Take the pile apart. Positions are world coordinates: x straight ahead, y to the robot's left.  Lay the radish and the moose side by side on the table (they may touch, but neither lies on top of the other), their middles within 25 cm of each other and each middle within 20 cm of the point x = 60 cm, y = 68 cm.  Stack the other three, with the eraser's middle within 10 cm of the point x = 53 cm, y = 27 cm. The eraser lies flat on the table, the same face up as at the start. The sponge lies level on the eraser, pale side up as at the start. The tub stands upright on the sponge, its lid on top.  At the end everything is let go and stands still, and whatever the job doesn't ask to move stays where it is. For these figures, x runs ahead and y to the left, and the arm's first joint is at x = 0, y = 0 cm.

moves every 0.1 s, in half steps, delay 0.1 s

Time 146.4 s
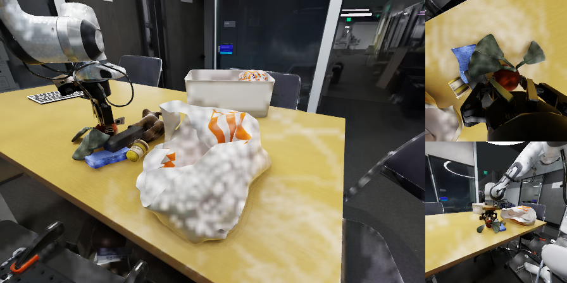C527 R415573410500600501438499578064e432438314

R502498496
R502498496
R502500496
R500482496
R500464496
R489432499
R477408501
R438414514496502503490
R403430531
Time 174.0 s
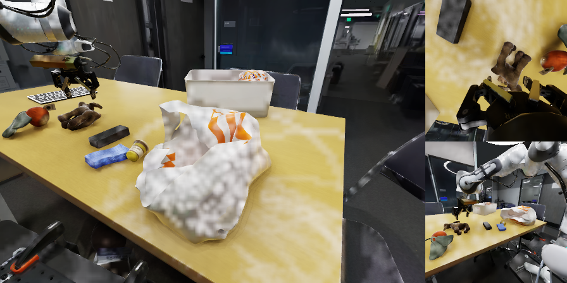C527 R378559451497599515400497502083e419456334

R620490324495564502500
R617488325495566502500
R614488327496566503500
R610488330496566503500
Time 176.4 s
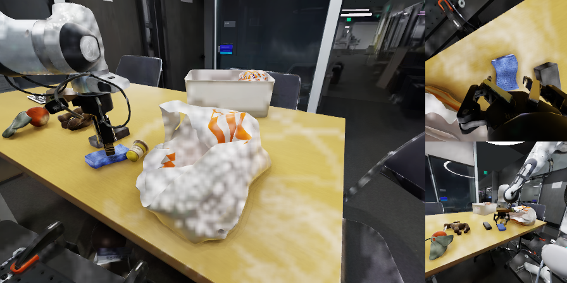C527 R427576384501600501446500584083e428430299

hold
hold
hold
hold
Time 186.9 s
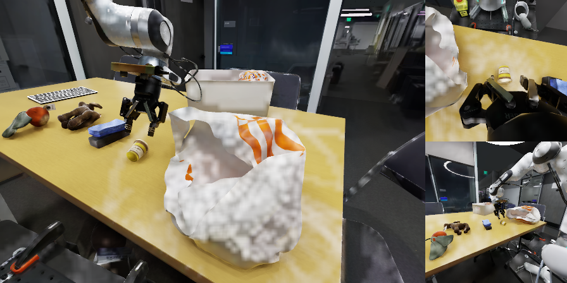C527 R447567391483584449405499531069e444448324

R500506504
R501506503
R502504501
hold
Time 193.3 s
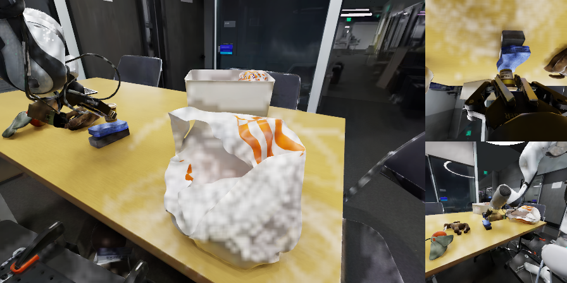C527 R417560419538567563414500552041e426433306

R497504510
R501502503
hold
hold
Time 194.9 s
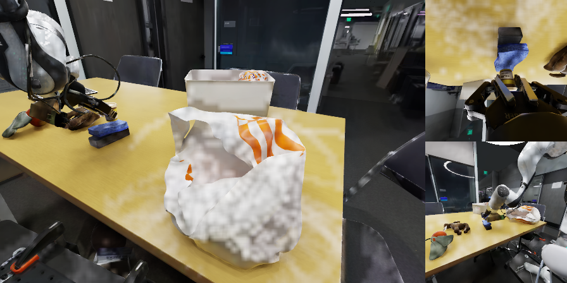C527 R416560421538567564415499552041e426434308

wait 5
R498506499
R496512498
R496516498
R494520499
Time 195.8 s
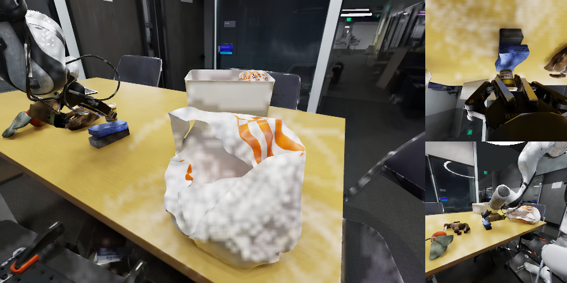C527 R417561420538567563415500552041e426434307

R495518502
R495516504
R494514506
R494512506
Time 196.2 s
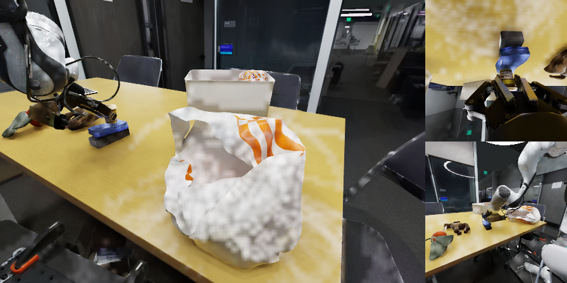C527 R417561419538567563414500552041e426434307

R494512506
R496512507
R496508507
R498504508
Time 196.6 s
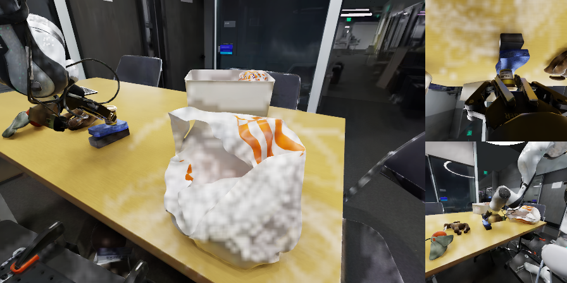C527 R416563419538567563415499552041e426434308

R497500510
R499498506
R500498504
hold
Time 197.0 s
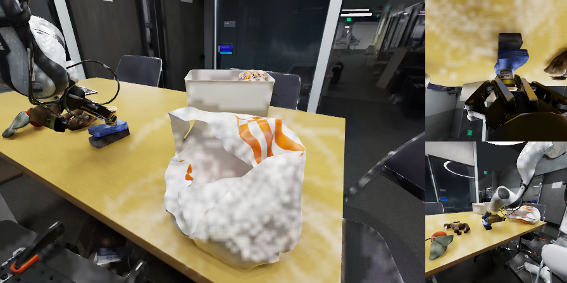C527 R416563420538567563415499552041e426435309

hold
hold
hold
R501500498501500498540
R501500498501500498540
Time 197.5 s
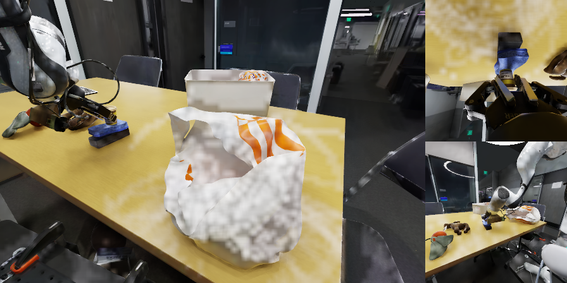C527 R416563420538567564415499552041e426435309

R501500498500500500540
R499500497500500500536
R499500497500500500527
R499500497500500500519
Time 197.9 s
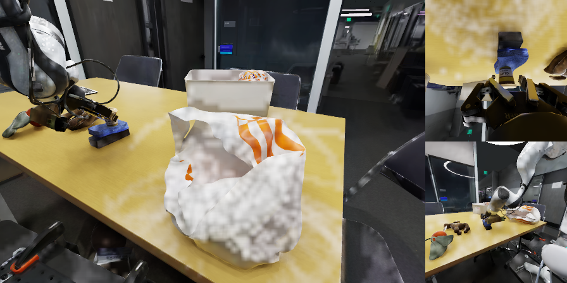C527 R416563421539567564415500552068e426435309

R499500497500500500511
R502500496
R502500496
hold
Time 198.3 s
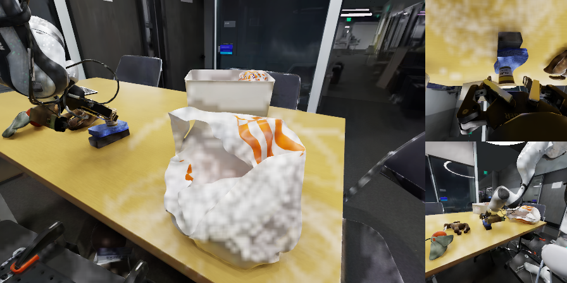C527 R416563420539567564415500552083e426435309

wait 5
R493486487
R487472474
R476446457
R466424442
R462404433
R464392430
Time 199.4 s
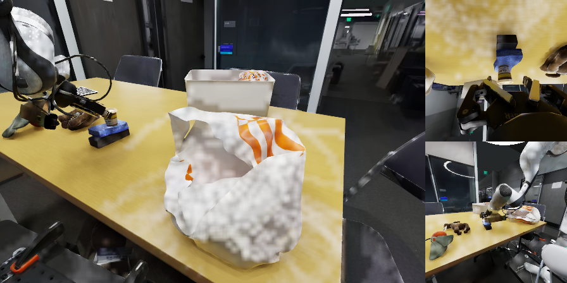C527 R412558416539566564415498553083e424432303

R472402439
R481420448
R490450465496496500500
R493476476495496502500
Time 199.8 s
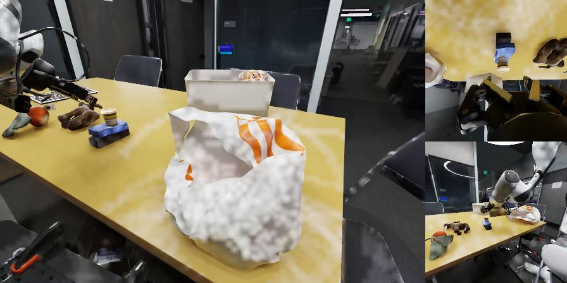C527 R408544409540565565416499554083e420427288

R494492485494496503500
R491500491492496502500
R491502495492496502500
R490500497494496503500
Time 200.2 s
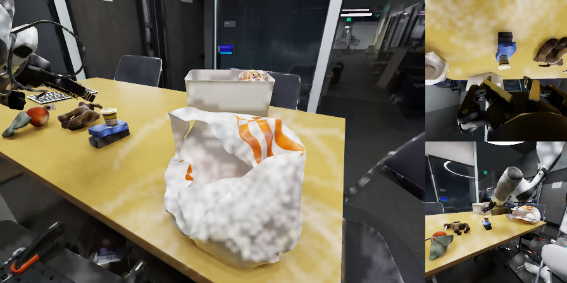C527 R409543407541565565416499554083e419426284

R491498500495496502500
R497496501
R501496503
R503498504
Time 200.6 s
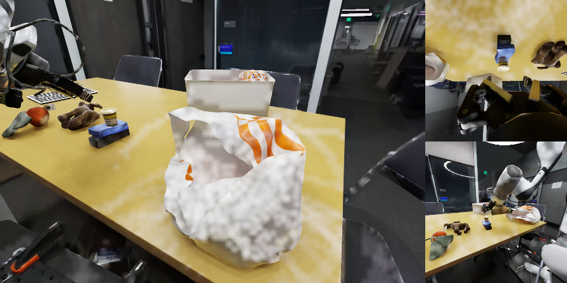C527 R407543406539567564415500553083e419426284

hold
hold
hold
hold
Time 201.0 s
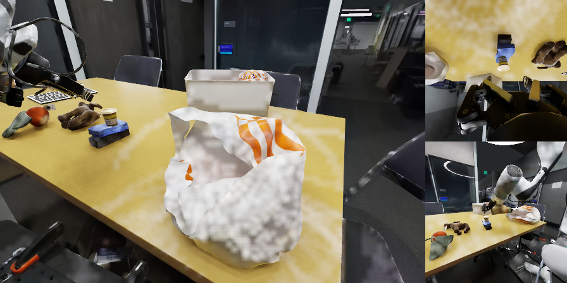C527 R408542407539567564415500552083e419426283

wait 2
R512502491499498502500
R525502480496498503500
R557500454489498503500
R585498428483496502500
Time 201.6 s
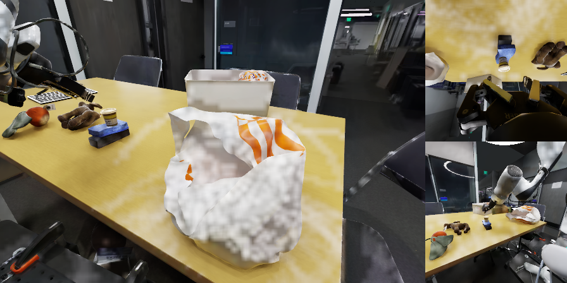C527 R409543406537568563414499552083e419426282

R612494404473494503500
R627492385468492505500
R633490375462490506500
R633490370458488506500
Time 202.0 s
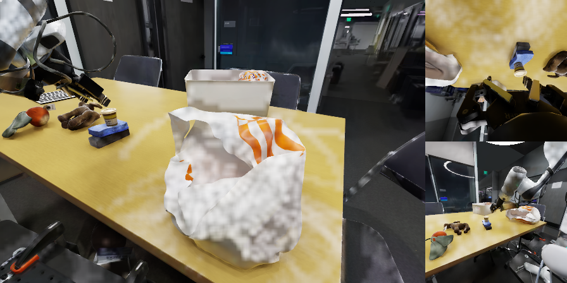C527 R425544395534578552413505549083e421425272

R627494365454486509500
R620500361448484512500e563518377
R621506355443484512500e567520391
R618508353440484513500
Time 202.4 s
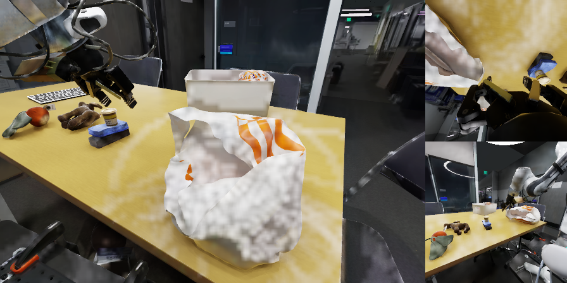C527 R447542380529589535411512544083e425426257

R610514360445484513500
R605518368448486512500
R591532388455488512500
R584544407458490509500
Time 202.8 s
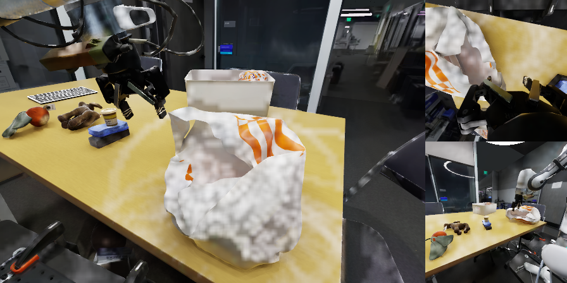C527 R467544360522597513407516534083e432428247

R565552428467494507500
R551556446470496504500
R535554465477498501500
R526550478482500499500
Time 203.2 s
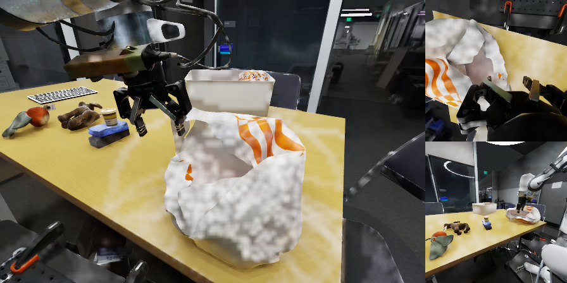C527 R476550351517598502405516528083e434428249

R518536487488500498500
R516524493490500497500
R513514493492500498500
R512510495495500497500
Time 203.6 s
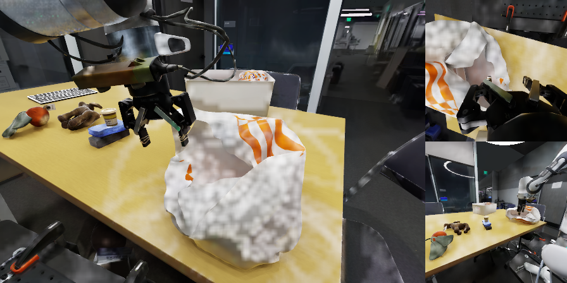C527 R478554349517599498405517527083e435427254

R510508494
R510508494
R509508496
R506506497
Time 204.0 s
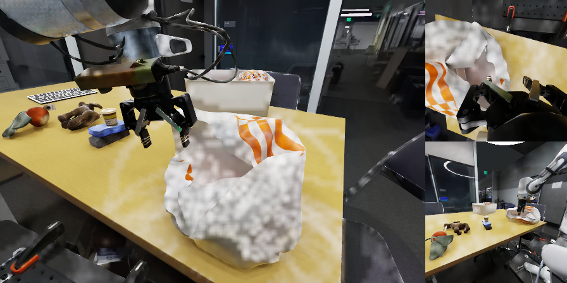C527 R478555349517599497405517527083e435427255

R503502499
hold
hold
R497498501
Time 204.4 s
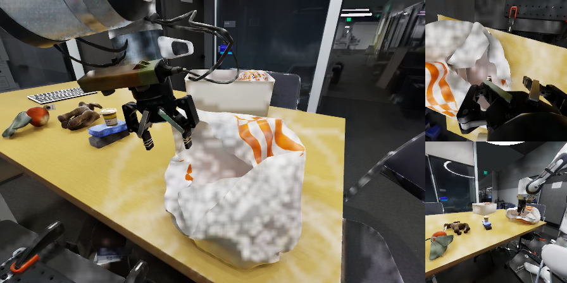C527 R479555348518598496405518526083e435427256

hold
hold
hold
R498504499
